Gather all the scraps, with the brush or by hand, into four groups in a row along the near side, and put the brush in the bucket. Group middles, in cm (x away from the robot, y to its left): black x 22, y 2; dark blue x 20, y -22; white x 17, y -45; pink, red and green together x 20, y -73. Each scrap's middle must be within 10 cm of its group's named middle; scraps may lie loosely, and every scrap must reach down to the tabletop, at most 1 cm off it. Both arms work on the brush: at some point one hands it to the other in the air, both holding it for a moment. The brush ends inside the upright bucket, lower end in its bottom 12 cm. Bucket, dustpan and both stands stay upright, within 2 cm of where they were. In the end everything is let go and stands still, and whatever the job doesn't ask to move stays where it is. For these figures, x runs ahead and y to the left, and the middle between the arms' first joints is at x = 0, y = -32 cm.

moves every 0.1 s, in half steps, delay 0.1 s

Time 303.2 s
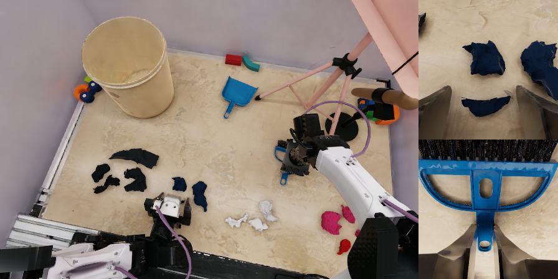C572 R566685284505599514595499468018 L474682264518537591598504479075

R483376509509504506490 L509440502496504499500
R471368508512506508490 L501448504493508505500
R464376503512506510490 L497458505490510510500
R448386504511510516490 L499460506490512514500
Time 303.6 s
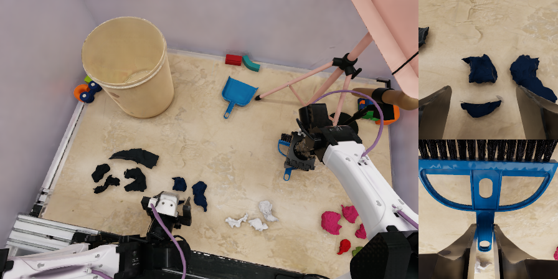C572 R565673287505598517594501467018 L475673265520538590598499478075

R432396505512510522490 L503460506491516516500
R422398507515514526490 L503458507491520516500
R436414504512512522490 L503466506492516514500
R430414507517514527490 L505462507494520511500
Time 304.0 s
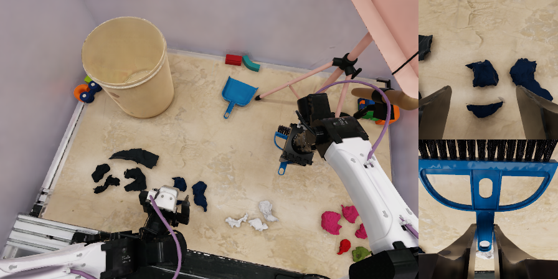C572 R558664289500598520593508463018 L475668266523544587597501474075

R423414513521516533490 L509462506494524513500
R423416515521516533490 L508462509494524511500
R413410523526518540490 L512450512496528511500
R406404530531520547490 L515446515498532511500
